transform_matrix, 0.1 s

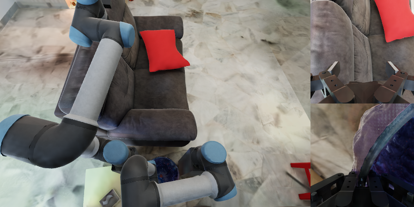R -187 49 274, 6 -40 -91, 91 -35 22, 9. L 539 292 1107, 47 5 -88, -3 -100 -7, 84. Camera -155 47 1612, 48 0 -87, 0 -100 0
right matrix: 0.411 0.910 0.060 -0.187 0.844 -0.355 -0.402 0.049 -0.344 0.216 -0.914 0.274; gripper: 0.009
left matrix: 0.882 -0.026 0.471 0.539 -0.056 -0.997 0.051 0.292 0.468 -0.072 -0.881 1.107; gripper: 0.084

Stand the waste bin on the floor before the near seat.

right matrix: 0.416 0.907 0.059 -0.166 0.840 -0.359 -0.407 0.048 -0.349 0.219 -0.911 0.288; gripper: 0.000
left matrix: 0.881 -0.026 0.472 0.539 -0.057 -0.997 0.051 0.292 0.469 -0.072 -0.880 1.107
